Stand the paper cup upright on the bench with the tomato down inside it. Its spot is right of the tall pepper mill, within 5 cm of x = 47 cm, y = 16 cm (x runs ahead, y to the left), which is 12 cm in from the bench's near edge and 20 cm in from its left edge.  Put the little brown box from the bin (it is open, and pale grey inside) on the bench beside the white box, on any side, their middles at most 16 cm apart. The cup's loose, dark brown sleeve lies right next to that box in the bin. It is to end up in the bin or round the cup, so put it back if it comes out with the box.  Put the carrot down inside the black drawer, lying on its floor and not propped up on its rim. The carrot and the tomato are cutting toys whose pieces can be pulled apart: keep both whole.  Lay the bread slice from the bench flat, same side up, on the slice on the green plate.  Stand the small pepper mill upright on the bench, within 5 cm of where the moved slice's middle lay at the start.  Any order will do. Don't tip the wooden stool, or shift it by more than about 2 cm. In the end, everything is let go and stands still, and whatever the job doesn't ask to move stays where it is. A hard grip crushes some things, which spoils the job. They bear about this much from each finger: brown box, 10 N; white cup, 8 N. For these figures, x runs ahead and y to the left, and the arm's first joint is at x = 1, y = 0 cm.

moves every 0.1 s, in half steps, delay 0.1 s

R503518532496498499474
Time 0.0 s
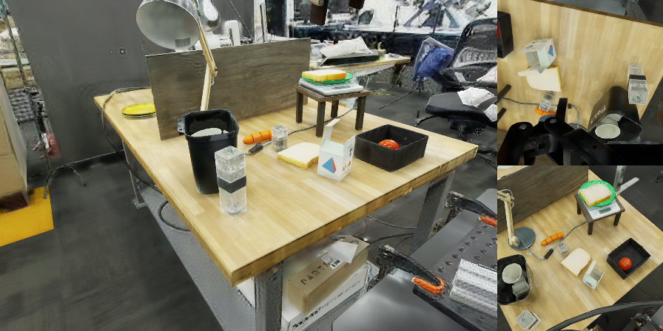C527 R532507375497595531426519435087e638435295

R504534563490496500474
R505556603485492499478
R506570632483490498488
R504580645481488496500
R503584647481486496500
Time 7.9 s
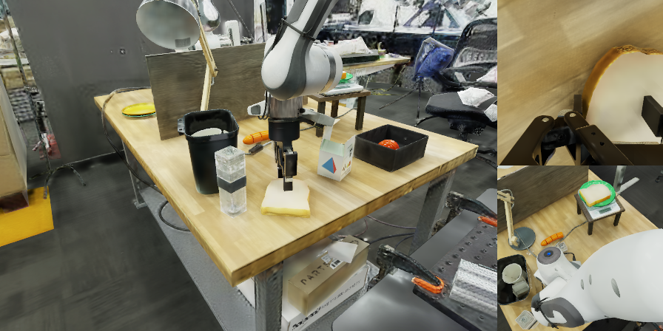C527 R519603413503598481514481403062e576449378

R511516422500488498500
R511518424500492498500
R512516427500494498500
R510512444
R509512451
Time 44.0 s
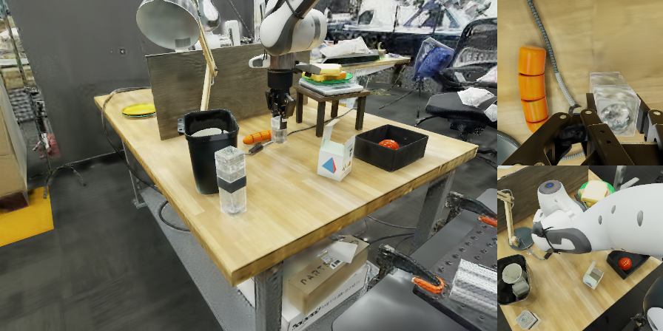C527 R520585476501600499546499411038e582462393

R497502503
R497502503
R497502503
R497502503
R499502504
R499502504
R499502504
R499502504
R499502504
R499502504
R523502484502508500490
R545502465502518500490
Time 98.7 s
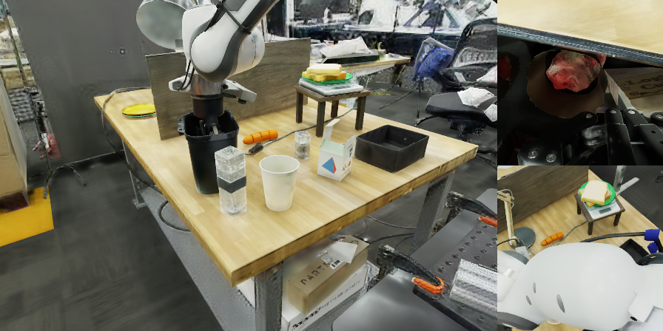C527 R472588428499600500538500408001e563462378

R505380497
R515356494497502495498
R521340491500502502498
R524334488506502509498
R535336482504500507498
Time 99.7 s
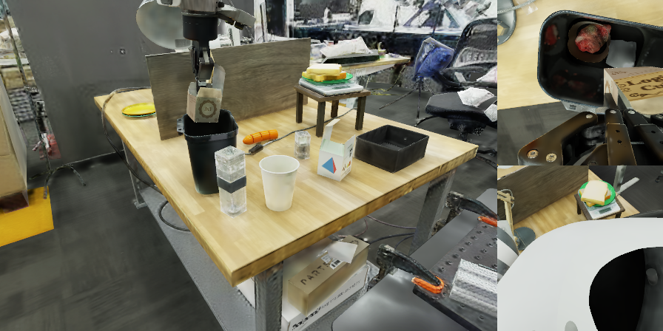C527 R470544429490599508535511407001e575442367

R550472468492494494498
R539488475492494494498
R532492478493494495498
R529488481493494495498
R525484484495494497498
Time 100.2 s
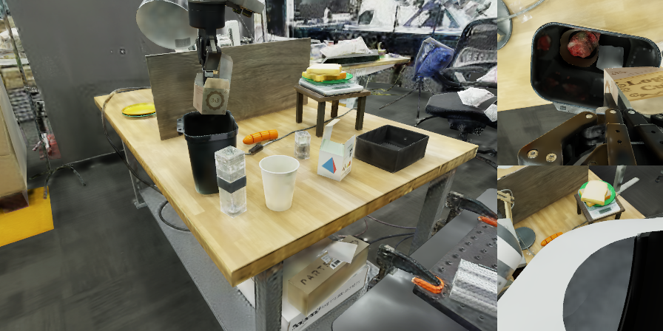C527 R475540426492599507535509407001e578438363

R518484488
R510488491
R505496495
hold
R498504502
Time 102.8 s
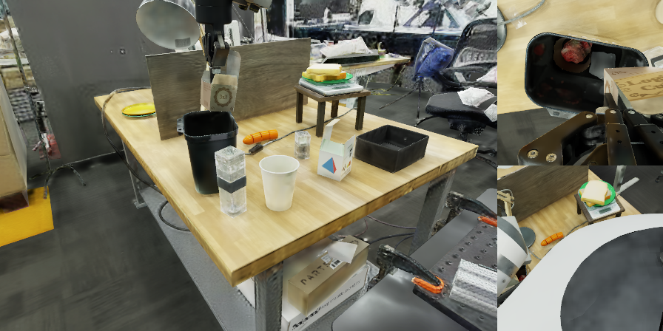C527 R480539426494600505536506407001e581437362

R656536538500522475498
R661540533502522473498
R647560524503518477498
R633578517502516483498
R611600511503512487498
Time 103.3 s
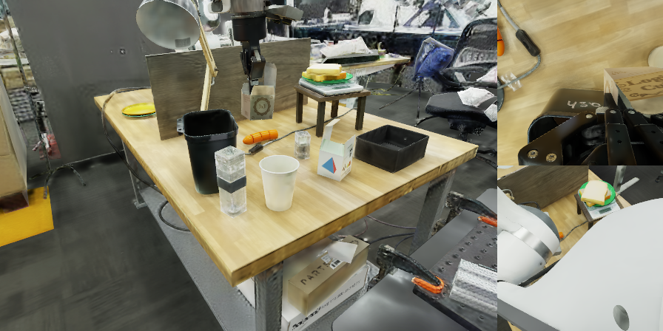C527 R503550435506600502526501404001e584436364

R593616512506510490498
R576628511506510492498
R564634510505508493498
R547628508503508495498
R533620509503506497498
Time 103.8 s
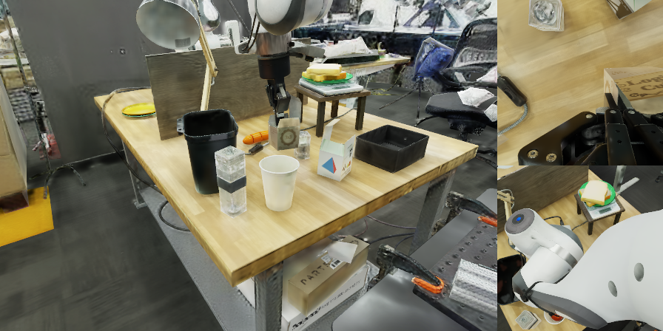C527 R518572438512599502523500403001e583439370

R520602508504506499498
R512586506506504499498
R507562505506504499498
R505544503506504499498
R503522505506504499498
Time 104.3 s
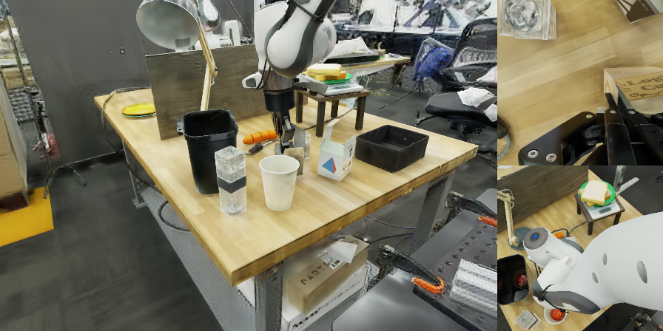C527 R521589438512599502522499402001e579447377

R504508507505504497498
R504500507505504497518
R504498507505502497518
R506498507505502497515
R507500505505502497505
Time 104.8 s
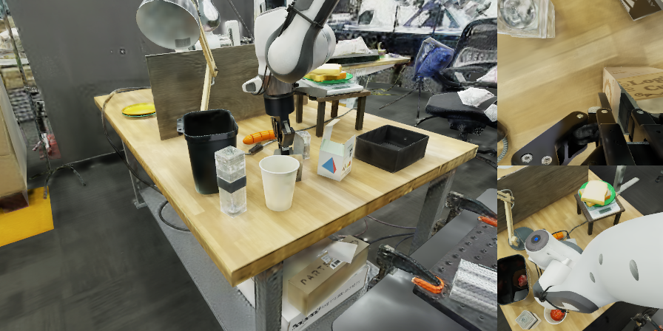C527 R520592438511599502521499402017e578448378

R505500503
hold
hold
hold
hold
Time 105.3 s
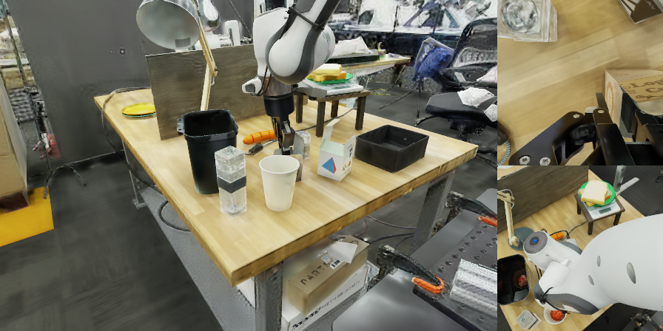C527 R521592438513599504520501402019e578448378

hold
hold
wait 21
R496464499
R491426498
R485402524498496502534
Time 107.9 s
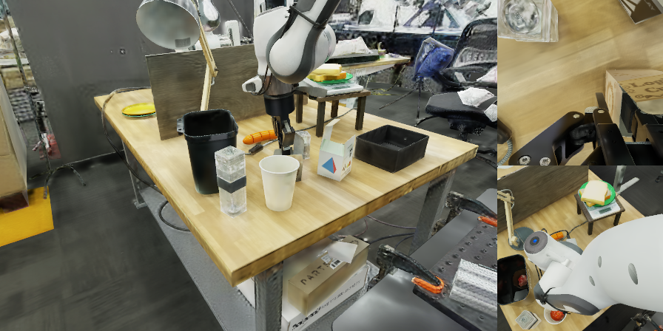C527 R520590439512599505521502402019e579447377

R484390545497490505534
R482414584495482507531
R479446616494476510521
R475480635492474510511
R469504644490474510500
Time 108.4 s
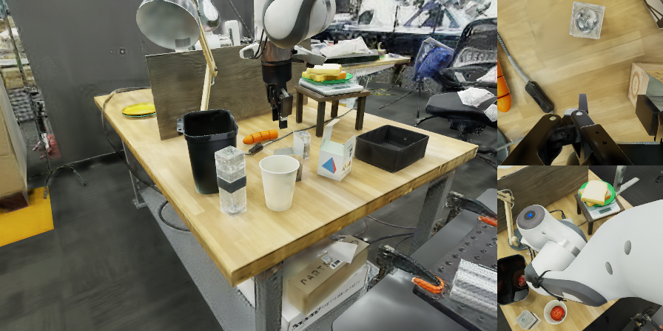C527 R518573450508599509527507404052e583442374

R460520649491474512500
R452528650491474512500
R449540647491476512500
R449548643491478512500
R453572628490486509500
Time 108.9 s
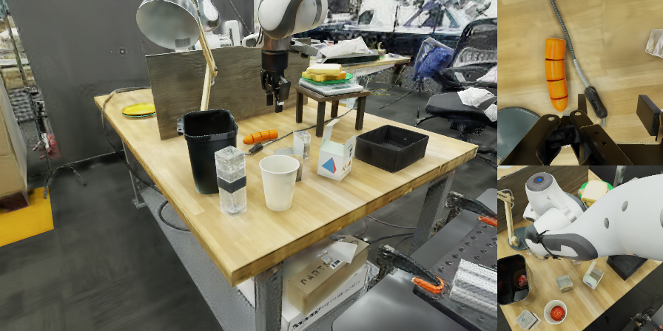C527 R515571479500599512542511410054e583455388

R456592613489490507500
R464582576489494505500
R469562546491496504500
R476538520491496504500
R481520506492496502500
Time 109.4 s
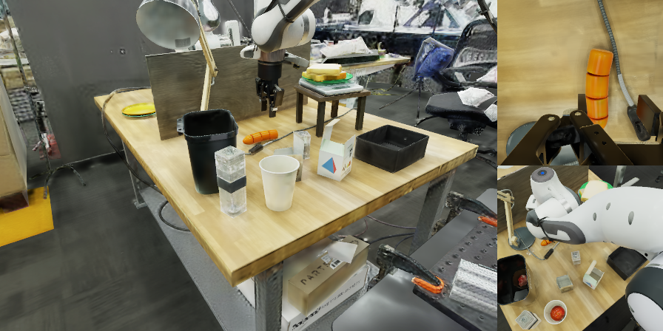C527 R511581495497599511545511411054e580473398

R485512499492496502500
R489512496492498500500
R489512498492498502500
R491508504
R495502505
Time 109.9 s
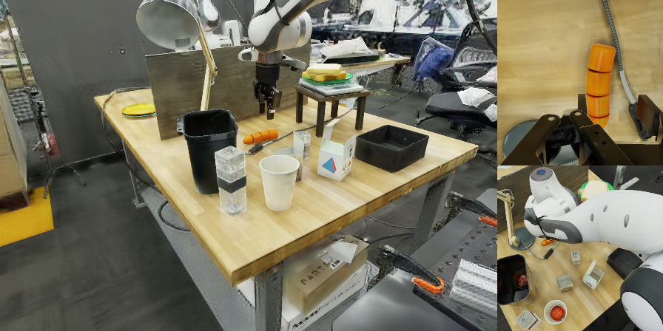C527 R510583495496600507546508412054e579477399

R497498505
R500496502
R500496500
R502496498
hold
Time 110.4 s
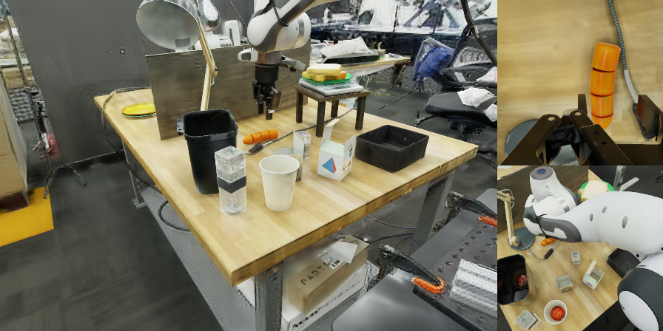C527 R509583496495600507546508412054e578479400

R503500497
R503500497
R503500497
R503500497
R503500497
R503500497
R503500497
R503500497
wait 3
R502496500
R502496500
R496532501
R491568504502502500500
R488598509
R483620516
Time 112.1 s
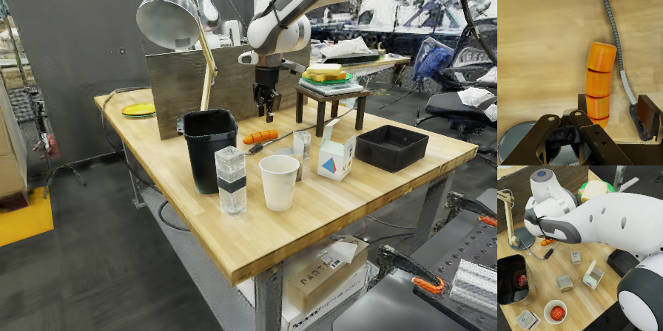C527 R509587494496600505546506412054e578480400

R481606525507502503500
R478586530509502502500
R479552532509502502500
R482528529509500502500
R485518526508500500500
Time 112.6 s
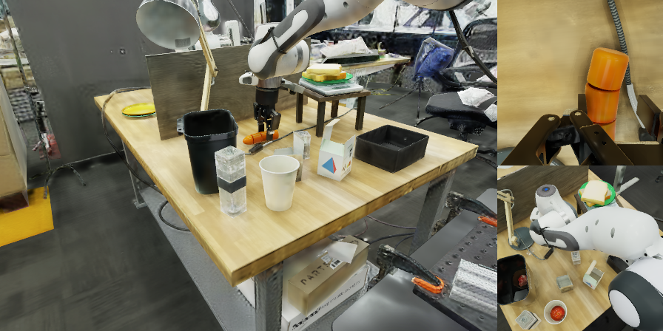C527 R509601494495600504546505411054e577489402

R485512524508500500500
R487512524508500500460
R486514522508500500460
R488514519508500500460
R491510516506500501460
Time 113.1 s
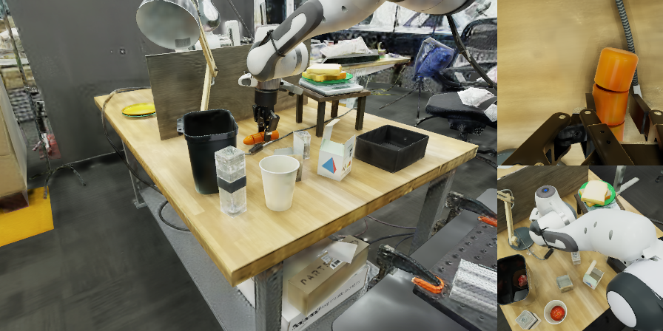C527 R508602495495600505546507411036e576492402

R496506511504500499467
R500506508502502500467
R501506506502502500467
R503506503
R502506502
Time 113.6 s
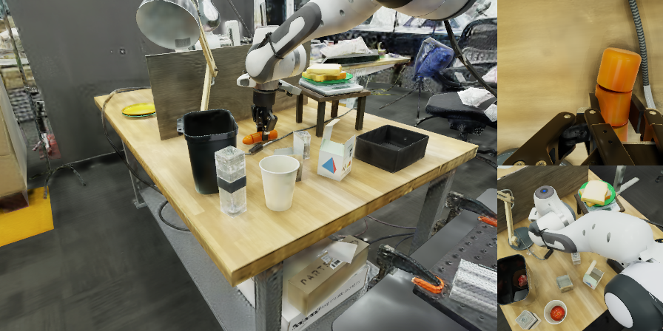C527 R507602497495600507546509412032e575493402

R504506501
R504506499
R505490497
R507472494
R510446491
R511420487
R516396480
R520382473
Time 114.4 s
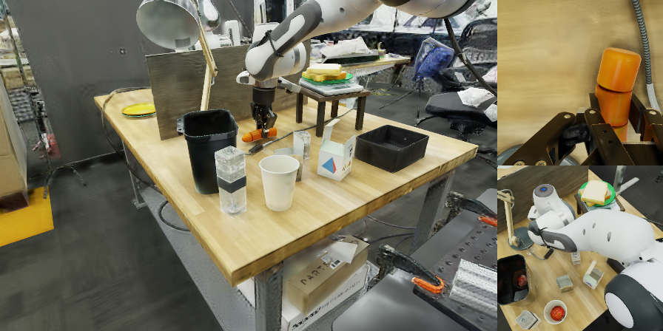C527 R506599498494599509546510412032e575492402

R523406468
R525434464493502497490
R522460462491502498490
R520476463491502498490
R517478467491502498490
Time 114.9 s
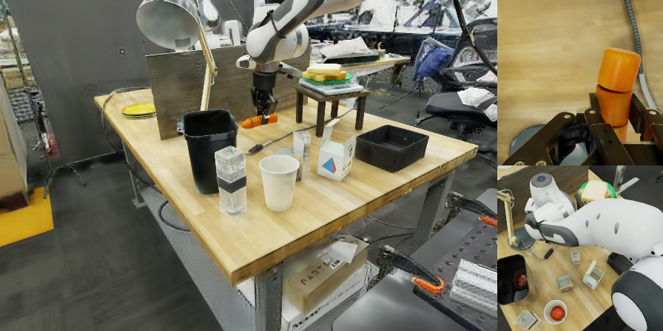C527 R507588499494599511546512412032e577483400

R514476470493502497490
R512474473494502499490
R511480475494500499490
R509490477493500497490
R505502485
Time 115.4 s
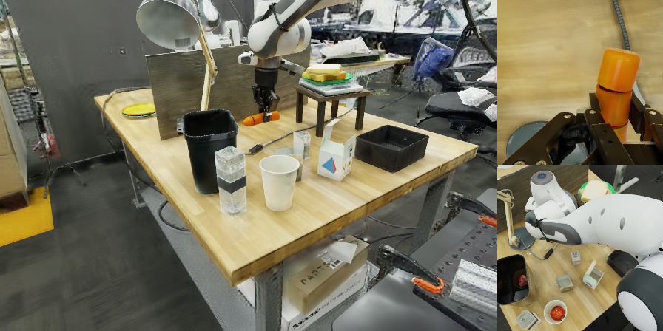C527 R509585496495599509545510412032e578479400

R500508492
R496510499
R495508503
R495504507
R494504508
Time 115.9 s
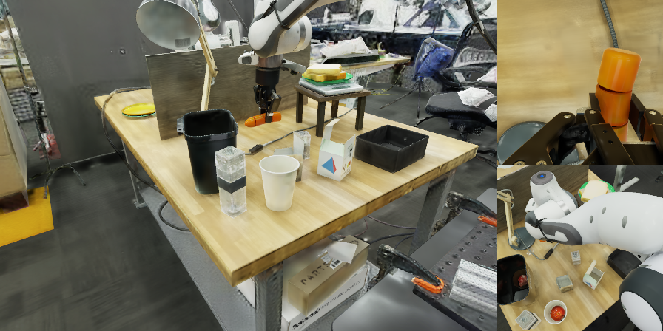C527 R509585494496600507546508411032e579477399

R494504508
R494504508
R494502508
R495504507
R495504507
R497504505
R497502503
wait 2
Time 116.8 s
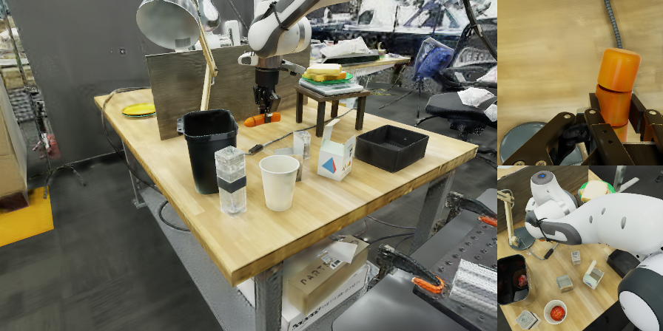C527 R509586494495600507545508411032e578479400

hold
hold
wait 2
R538488487500504500490
R572478473498510500490
R613466456498516500490
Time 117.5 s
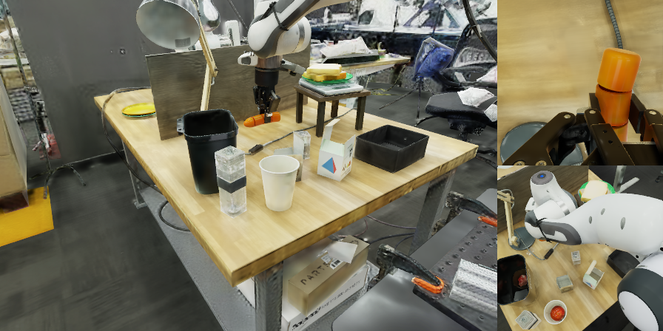C527 R510586494496600507545508411032e579477399

R641454443498520500490
R658452429498524500490
R663456415498524500490
R661468408498524500490
R661478404500524500490
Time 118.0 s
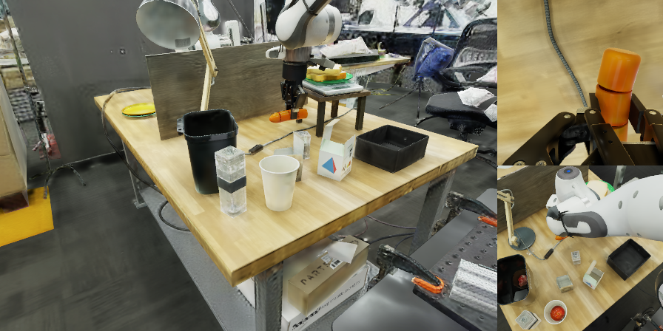C527 R533582490497600503534504406032e590462396

R657482405500524500490
R655484405500524500490
R651484408500522500490
R650482412502522500490
R649482415502520500490
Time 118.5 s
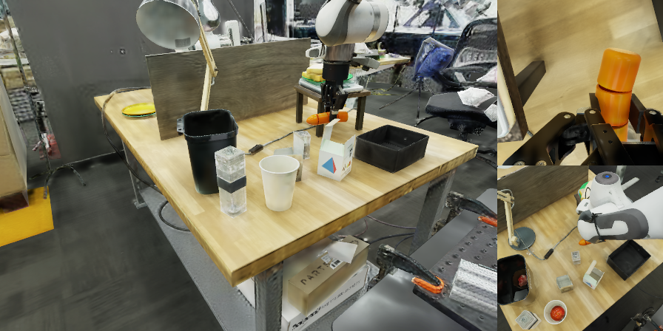C527 R562581478499600500518500402032e601448388

R647482415502520502490
R641484418504516501490
R638488421504514501490
R631494425504510501490
R621498429506506501490
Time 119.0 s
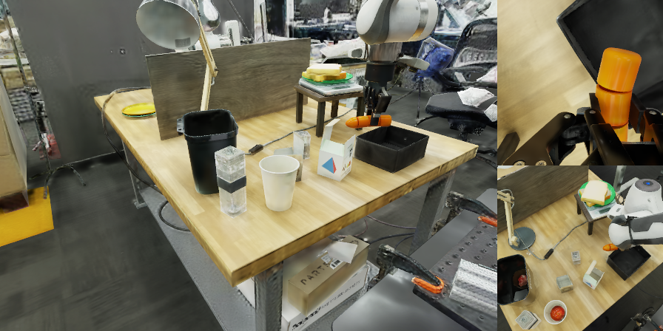C527 R588581467500600497504497400032e609440381

R580496447506500501490
R541494464506496501490
R507490478507494503490
R493488487509494502490
R493488489509494502490
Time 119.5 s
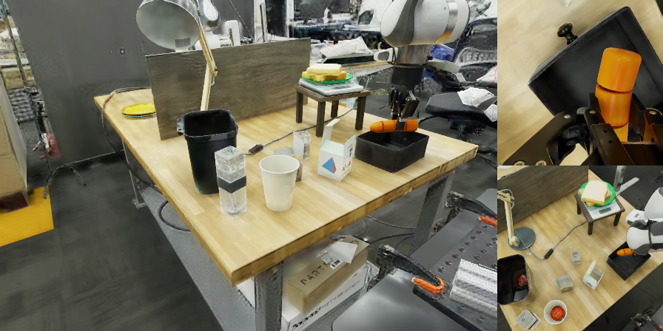C527 R604582460500600496499496400032e613437377

R493488489509494502490
R495490487506496501490
R500492490
R503494493
R504498499
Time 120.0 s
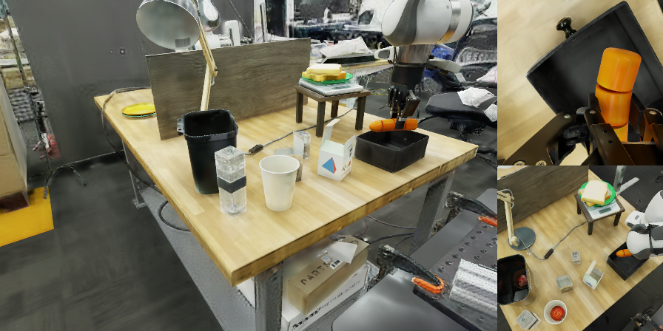C527 R603581458499600500501500400032e613436375

hold
R501504504
R499504504
R499504504
R499504504
R499504504
R499504504
R499504504
R499504504
R501504504
R501504504
R501504504
R501502504
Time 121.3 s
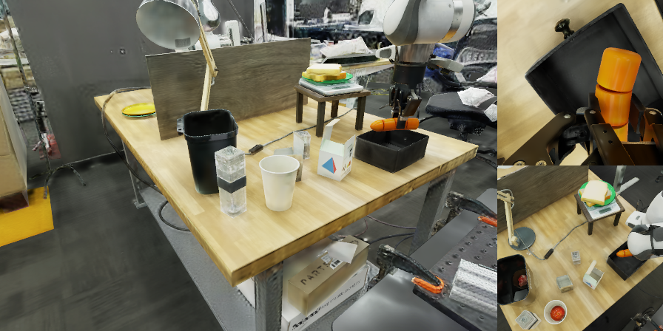C527 R603580458499600500502500400032e613435374

hold
hold
hold
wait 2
R502528500500498500490
R502554502
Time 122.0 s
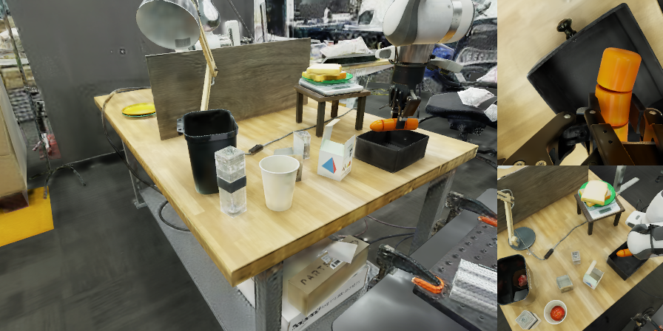C527 R603581459499600500501500400032e613436374

R503580503
R505598503
R505592505
R504582507
R502560508
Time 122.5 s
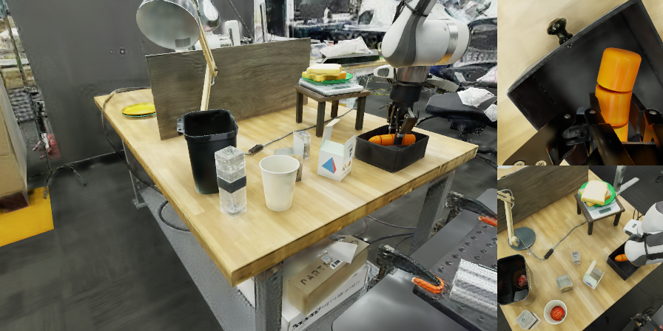C527 R603593458498600500502500400032e614441382

R500542510
R500524508
R501510506
R501506504
R501506504
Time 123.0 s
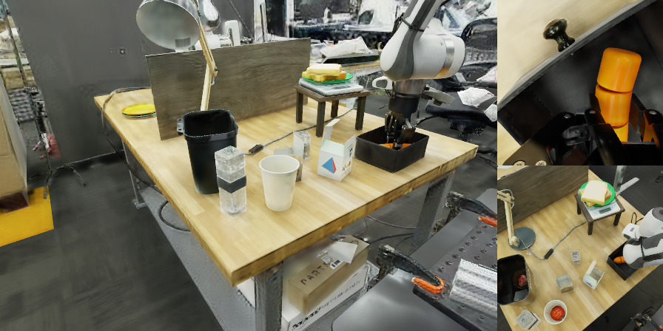C527 R603601459498600499503500400032e614446388

R500506502501500496514
R500506502501500496513
R500506502500500498513
R500504502500502498507
hold
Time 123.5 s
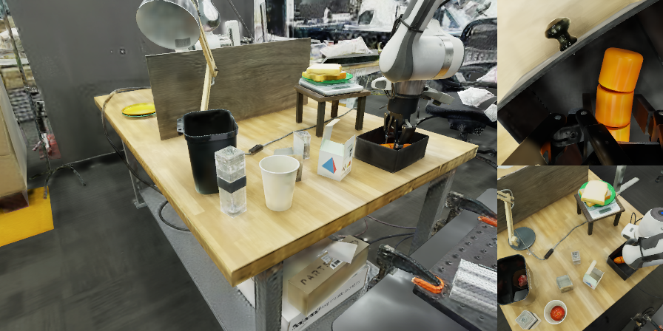C527 R603601459499600500503500400045e614447388

hold
hold
hold
hold
hold
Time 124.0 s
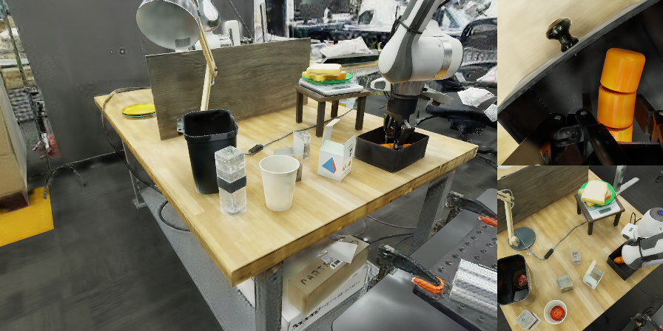C527 R603601459499600500502500400045e613446388

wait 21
R501500496
R501500496
R501500496
R501500496
R501500496
R501464496
R502426498
R503384497500500500540
R505354495500500500540
R513342487500500502538
R518340481500500502528
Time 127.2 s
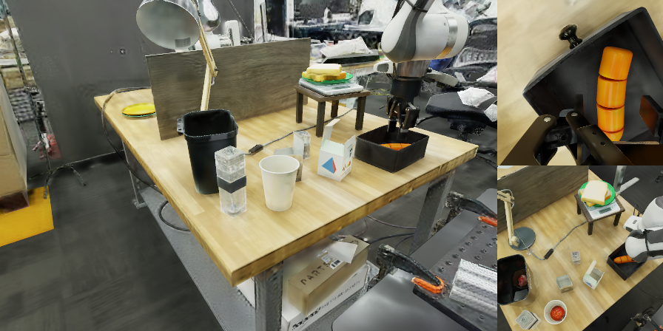C527 R605587460501600500502500400064e613439379

R524344478499498504518
R525350476499496504509
R514398482499496506500
R501444487501496506500
R490484492499496506500
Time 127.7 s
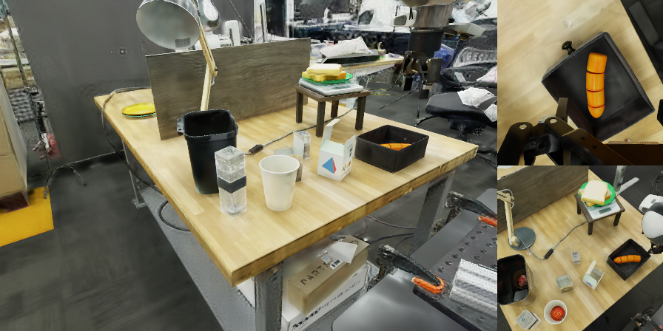C527 R611561458502600500501500400087e613429361

R487504495499494506500
R485510499499496506500
R487506505499496506500
R490504509501496506500
R494502510
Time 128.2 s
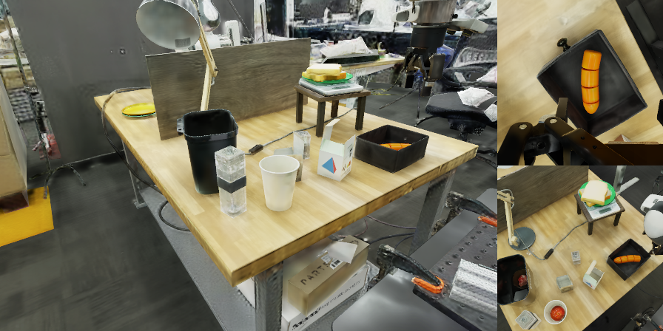C527 R610558456501600499502499400087e613427358

R498502509
R500502508
R500502508
R498502509
R498502509
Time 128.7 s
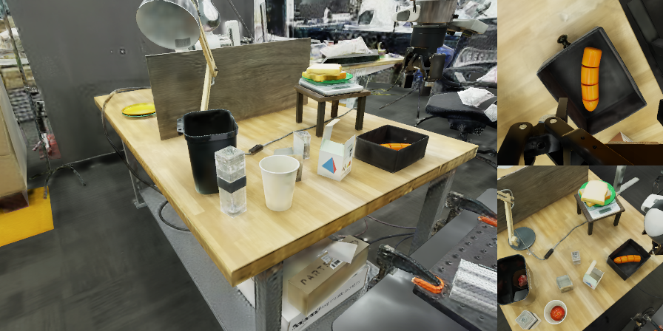C527 R610558456499600499503499400087e613427358

R500502508
R499502506
R501502504
hold
hold
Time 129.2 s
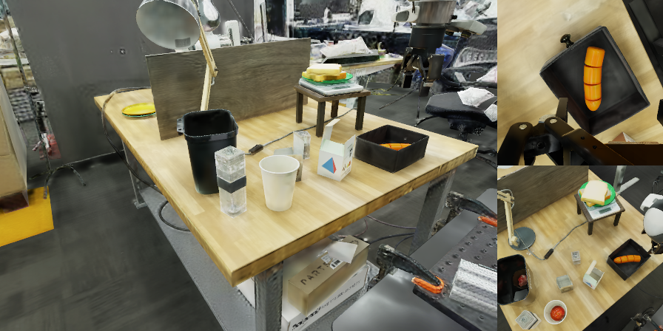C527 R609559457499600500503500400087e613428359

hold
hold
hold
hold
hold
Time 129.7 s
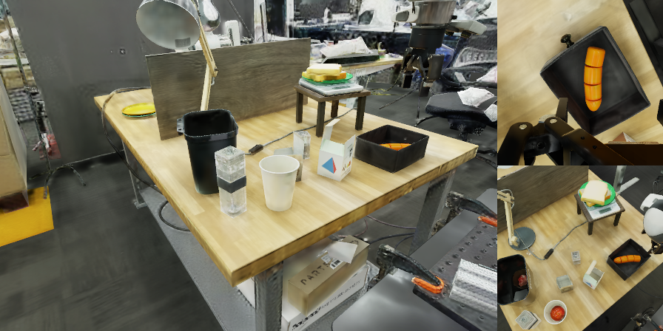C527 R609559457499600500503500400087e613428359

hold
hold
hold
hold
hold
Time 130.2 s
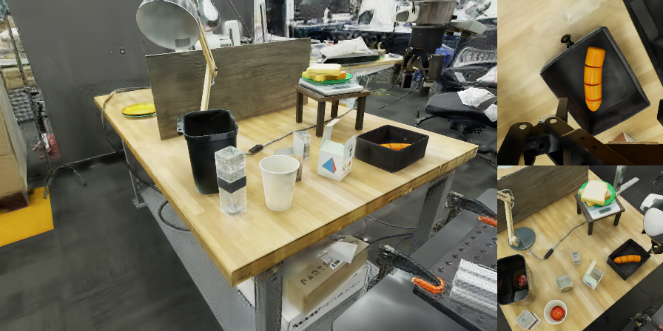C527 R609559457499600500503500400087e613428359

hold
hold
hold
hold
hold
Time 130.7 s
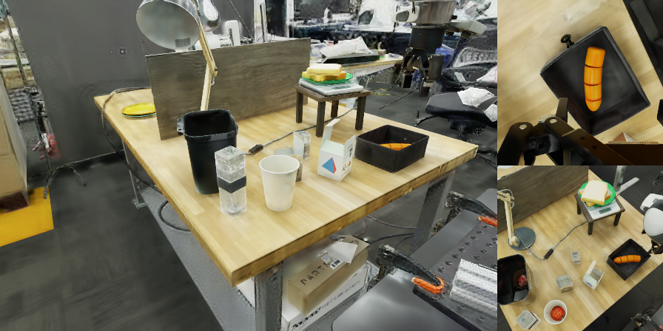C527 R609559457499600500503500400087e613428359

done
